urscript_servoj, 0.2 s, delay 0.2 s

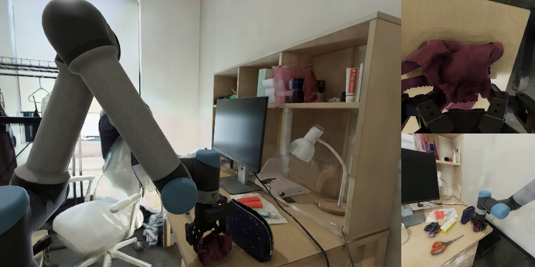R joints -200 -69 128 -149 -90 69, 474 -28 23, 0 0 -100, -100 -1 0, 52. Camera 155 -498 451, 52 84 -13, 85 -52 2
servoj([-3.4874, -1.2025, 2.2301, -2.5980, -1.5702, 1.2111])
rq_move(99)

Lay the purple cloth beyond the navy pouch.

servoj([-3.4880, -1.2615, 2.2178, -2.5271, -1.5704, 1.2108])
